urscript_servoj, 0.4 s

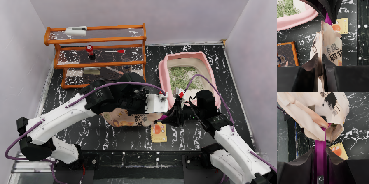R joints 20 47 26 -10 -58 -5, 155 -100 161, 14 95 -29, 91 -24 -34, 21. L joints -64 83 96 -60 7 34, 151 -12 286, 19 -66 -73, -95 7 -31, 6. Camera -166 10 934, 51 1 -86, 0 -100 -1
servoj([0.3445, 0.8162, 0.4524, -0.1792, -1.0157, -0.0821]) # right
rq_move(195) # right
servoj([-1.1188, 1.4421, 1.6674, -1.0509, 0.1207, 0.5969]) # left
rq_move(237) # left

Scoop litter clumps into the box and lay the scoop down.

servoj([0.3176, 0.7826, 0.4815, -0.3094, -1.0613, -0.1899]) # right
rq_move(255) # right
rq_move(255) # left
